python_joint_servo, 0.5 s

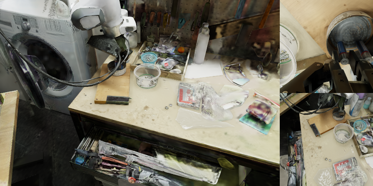R joints -6 21 9 -104 7 135 -39, 685 52 69, 17 12 -98, -59 81 0, 22. Camera 505 -723 617, 24 69 -68, 95 -32 1
arm.servo_j([-0.102, 0.362, 0.158, -1.811, 0.116, 2.363, -0.674])
arm.gripper.move(0.022)

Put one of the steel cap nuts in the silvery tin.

arm.servo_j([-0.116, 0.343, 0.153, -1.760, 0.120, 2.292, -0.688])
arm.gripper.move(0.024)
